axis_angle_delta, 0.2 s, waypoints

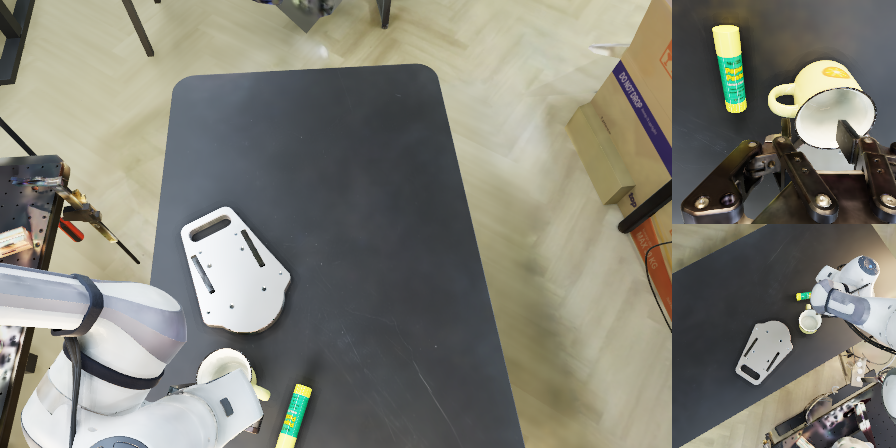R 534 -187 137, 8 29 -95, -94 34 3, 42. Camera 691 -291 907, 3 46 -89, 100 -7 0

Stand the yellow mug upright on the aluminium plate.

position: -4.8 3.9 1.2; rotation: -0.97 0.22 0.10 12.6; gripper: 4.2
